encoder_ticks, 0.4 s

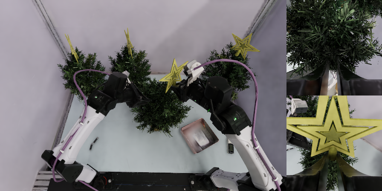R joints 32 76 100 -36 -8 -4, 312 -85 451, 75 63 -20, 65 -76 3, 18. L joints -31 88 101 -52 17 -61, 304 33 350, 49 -64 -59, 13 -61 78, 13. Camera -82 33 980, 55 2 -84, 2 -100 -1
2412,2913,3188,1640,1957,2003,18,1695,3052,3202,1458,2243,1356,13

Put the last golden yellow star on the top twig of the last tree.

2457,2927,3139,1808,1994,2021,0,1694,3052,3202,1458,2243,1356,0
